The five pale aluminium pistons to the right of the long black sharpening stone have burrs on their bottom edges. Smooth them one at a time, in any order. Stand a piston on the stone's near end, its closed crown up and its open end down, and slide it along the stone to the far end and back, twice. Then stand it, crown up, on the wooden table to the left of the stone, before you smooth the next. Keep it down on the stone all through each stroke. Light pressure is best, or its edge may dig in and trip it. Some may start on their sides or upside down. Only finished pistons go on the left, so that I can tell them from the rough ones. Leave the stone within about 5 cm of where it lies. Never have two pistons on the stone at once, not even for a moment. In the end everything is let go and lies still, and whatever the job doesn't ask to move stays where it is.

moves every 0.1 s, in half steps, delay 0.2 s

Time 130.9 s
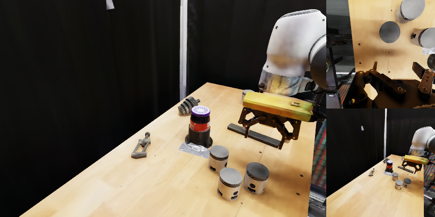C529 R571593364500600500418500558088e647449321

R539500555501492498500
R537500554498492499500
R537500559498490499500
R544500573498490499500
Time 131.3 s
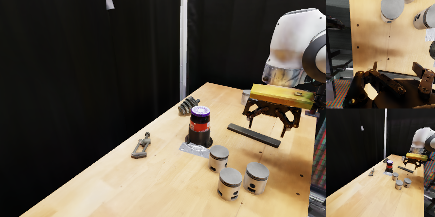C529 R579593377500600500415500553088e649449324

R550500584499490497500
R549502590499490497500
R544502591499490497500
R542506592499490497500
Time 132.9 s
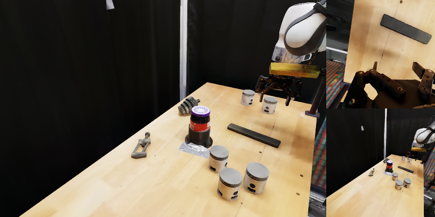C529 R608591421499600501406499535088e649453337

R535516591500490496500
R543516599500490496500
R541518598500490496500
R536518589497490497500
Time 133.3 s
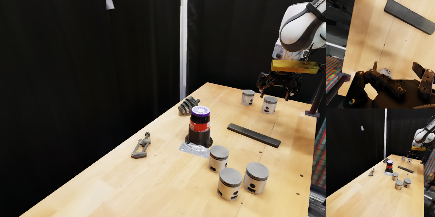C529 R612591430499600500405499531088e648455341

R525520571497492497500
R516520560497492497500
R512520551499492497500
R508518545499492497500
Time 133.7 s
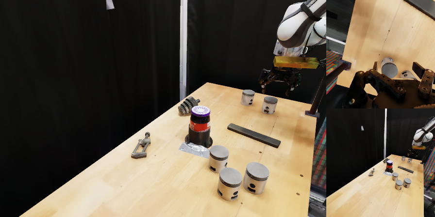C529 R619591440499600500404499526088e648458347

R508518541499494497500
R506516536497494497500
R503516532
R504518530
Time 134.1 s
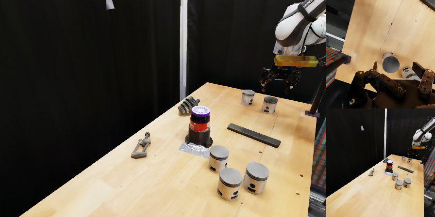C529 R621591445499600501403499523088e647460349

R504518530499496497500
R505518528
R500518524
R496518518
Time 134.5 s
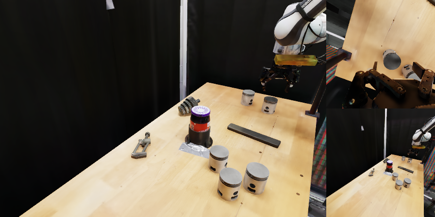C529 R623591448500600500402499521088e647461351

R493518515
R492516512
R494516513
R494516513
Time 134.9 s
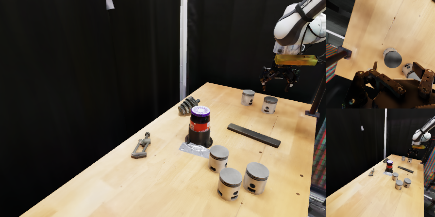C529 R623591449500600501402500521088e647462352

R495516511
R497512507
R498508505
hold
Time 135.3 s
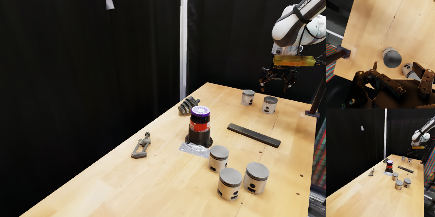C529 R623593450500600500402500520088e646463353

hold
R499494497
R500494496
R502496496
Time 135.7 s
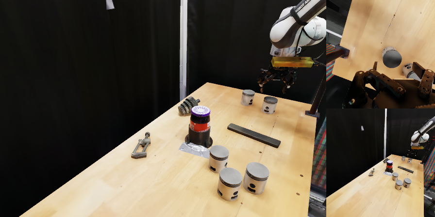C529 R622594451501600500402501520088e645464354

R502496495
R502496495
R502496495
R502496495
R502496495
R502496495
R502496495
R502498495
R502500495
R502500496
hold
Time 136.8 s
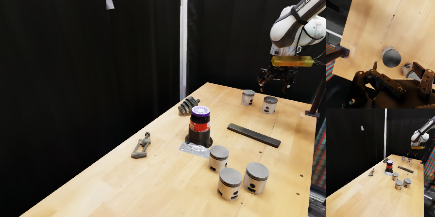C529 R622593451500600500402500520088e646464354

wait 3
R499508502
R500516500
R499536502
R498550504
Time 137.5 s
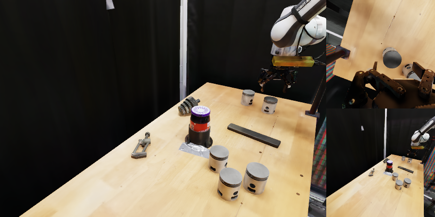C529 R622593450500600499402500520088e646464354

R497550507
R494556513
R493554515
R493552516
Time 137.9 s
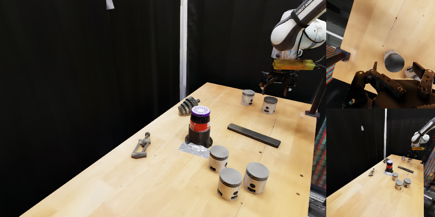C529 R623597448501600498402501520088e645464354

R494544517
R494540517
R494536519
R494536519
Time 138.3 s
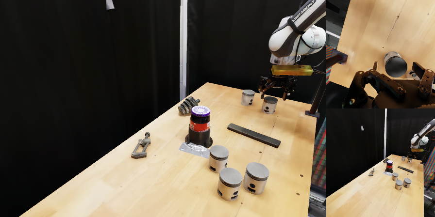C529 R623602448501600498402501520088e643467356

R494534519
R494532519
R495532520
R495526520504498502488
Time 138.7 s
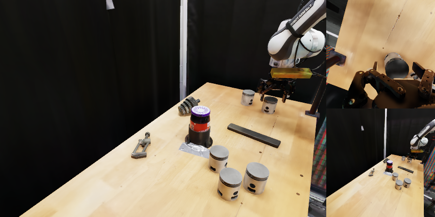C529 R623605448501600498402502520088e643468357

R495524520504498502489
R495520520504500502490
R494518519
R494518519
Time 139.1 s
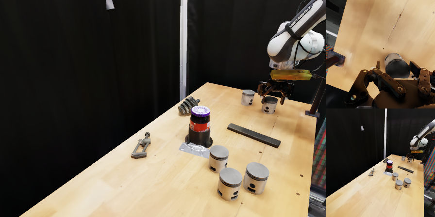C529 R623606448501600498402502519076e642468358

R494518519
R494516517
R495512515
R496506514
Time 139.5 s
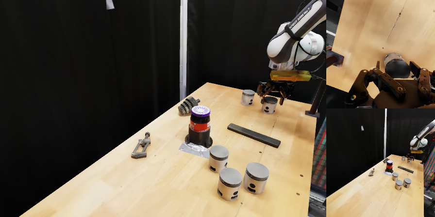C529 R623607449501600500402501520076e642469358

R496502509
R498498504500500500460
R500498500500500500460
R501498498499500502460
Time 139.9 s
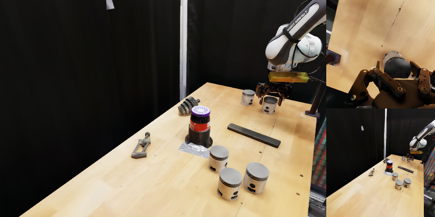C529 R623608451501600500402501520075e642471360

R502498496499500502460
R502498496498500499460
R502498496498498499460
R502498496498498499460
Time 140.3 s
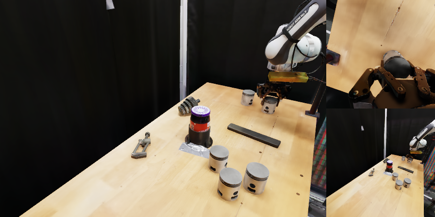C529 R622608451500600500402500520058e642471360

R502498496
R502498496
R502498496
R502498496
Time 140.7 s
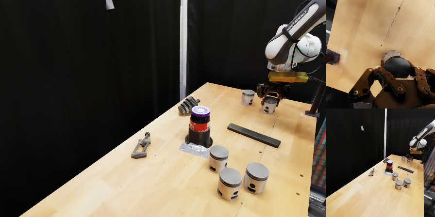C529 R622608451500600500402500520058e642471360

R502498496
R502498496
R502498496
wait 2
R498488490500504500490
R494478484500508500490
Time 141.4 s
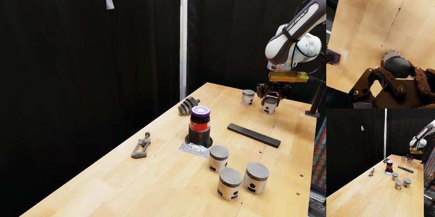C529 R622608451500600500402500519058e642470360

R484454462500516500490
R475430445502524501490
R465426422503526499490
R461430403503526499490
R466444401503524499490
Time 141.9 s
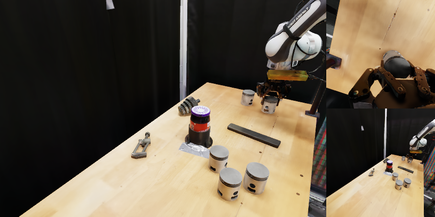C529 R619604447500600498404501526058e642468356

R470462396503524499490
R474474398504524500490
R471480399506524501490
R482484428508518501490
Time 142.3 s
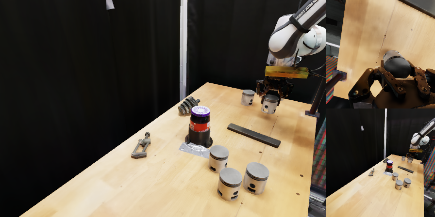C529 R613599435501600497406502535058e643462349

R478484428508518501490
R476482427508520501490
R471482419508522501490
R465482409508522501490
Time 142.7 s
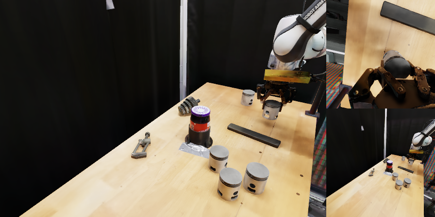C529 R609599423501600496409503542058e644458343

R463482404509524504490
R464482406509524504490
R465482407509526504490
R468484415509526504490
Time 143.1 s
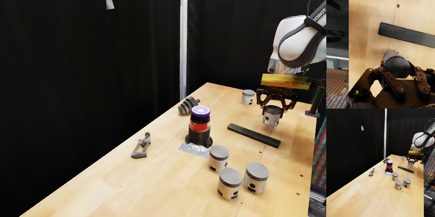C529 R603599411502600496413504549058e644455337

R474484431508524506490
R479494444508522506490
R482500457506522505490
R487506466506520505490
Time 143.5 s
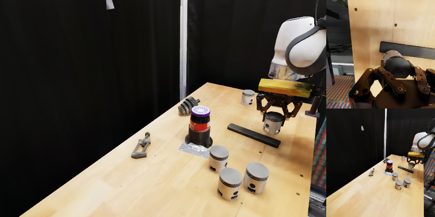C529 R598599399503600497419504558058e646453333

R488510477506516505490
R490512484506512505490
R491512491506510505490
R490514498506510505490
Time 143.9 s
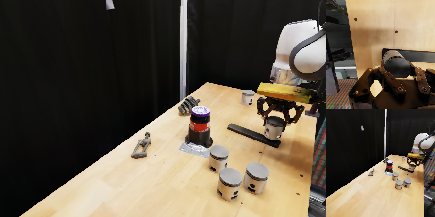C529 R597601394503600497422504563058e645452331

R489518499506508505490
R488516501506508505490
R490516502506508505490
R490514502506506505490
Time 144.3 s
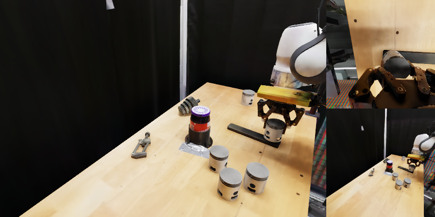C529 R597603393503600497423504564058e644453332

R490512502506506505490
R490508502506506507490
R490508502506506507490
R490508502506506505490
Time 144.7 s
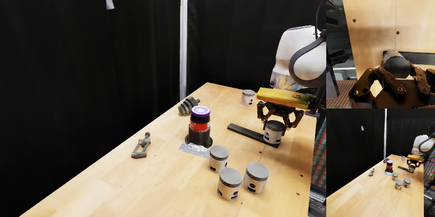C529 R597604393503600497424504564058e643454332

R490506502506504505490
R490506502506504505490
R490506502506504505490
R490506502505504504490
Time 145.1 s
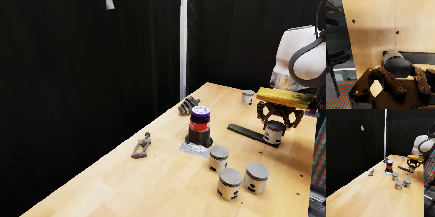C529 R597604393502600497424504565058e643453332

R490506502505504504490
R490506502505502504490
R489506504504502502490
R487504505502502501490
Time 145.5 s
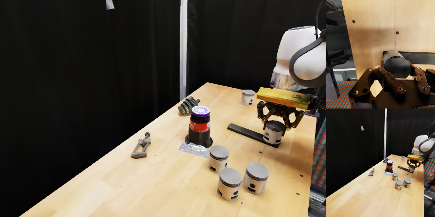C529 R597604393502600497424503565058e643454332

R479502512
R471502520
R464500525504502502490
R458500529
R461504528503504503490
R463506529505504504490
R465510528503504503490
R466512531
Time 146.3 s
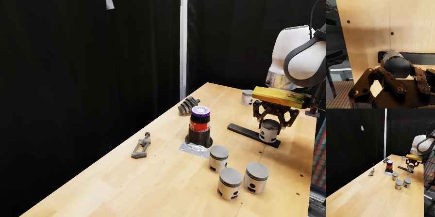C529 R593604395502600498424502565058e641455333

R462516535
R456514539
R451512544505500502490
R447512548507500503490
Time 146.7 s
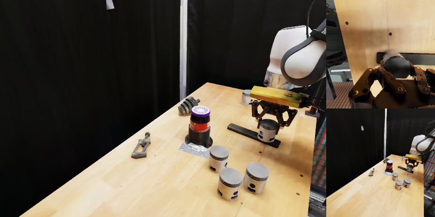C529 R593604395502600497425503566058e640455334

R452514548507500503490
R459516543
R457518542
R456522544505502502490
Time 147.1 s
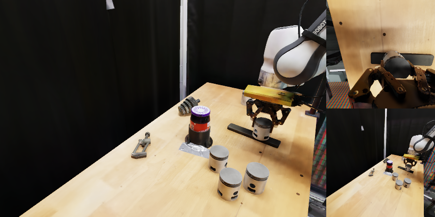C529 R589605399502600498424503565058e638457335

R452520546505502502490
R449518549507502503490
R445516554506502505490
R445516552506502505490
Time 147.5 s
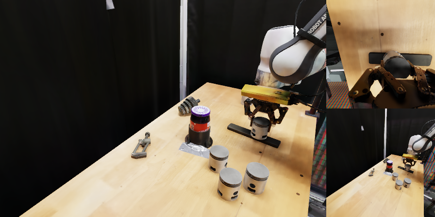C529 R587605400502600497425504565058e637458336

R451518546505502504490
R453516545505502502490
R453514545507502503490
R452514546507502503490
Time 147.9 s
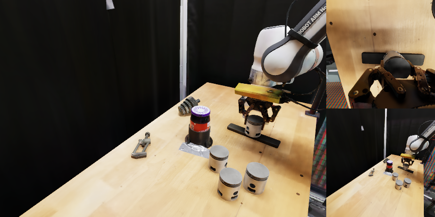C529 R583605404502600497425504566058e634460337

R453518545507502503490
R455516541505502504490
R454514543505502504490
R451514544505502504490
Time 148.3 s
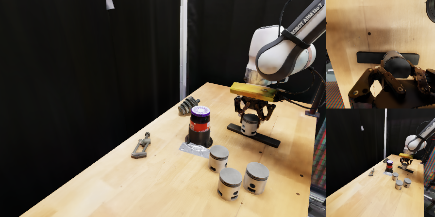C529 R581605406502600497424503565058e633461338

R453514545505502502490
R454514543507502503490
R454514543507502503490
R455516541506502505490
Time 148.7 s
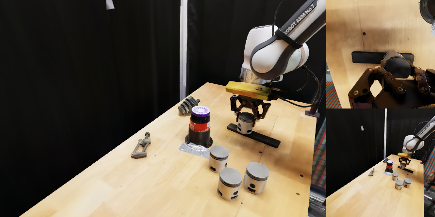C529 R578605409502600497424503565058e631463340

R455516541505502504490
R455512541505504504490
R451514544505504504490
R452516542505504502490
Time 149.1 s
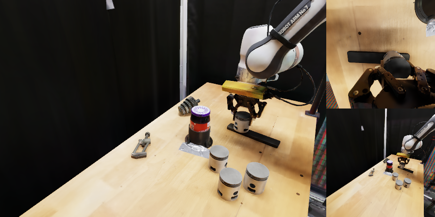C529 R575605411502600497424503565058e629465341

R457510537505504502490
R460508535505504504490
R484512515505504502490
R507516494504504502490
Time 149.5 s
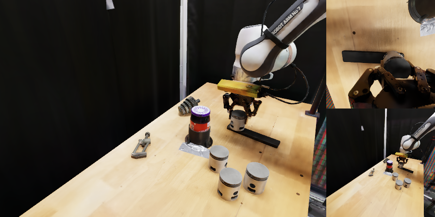C529 R572605414502600497424503565058e628467342

R531516475
R555514457501504498490
R563512449
R572514443496504494490
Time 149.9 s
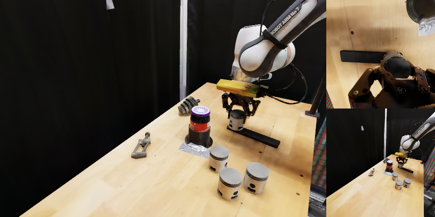C529 R572605415501600498424502565058e628467342

R577518438494504493490
R578514439493502490490
R580518435493502490490
R581520434493502490490
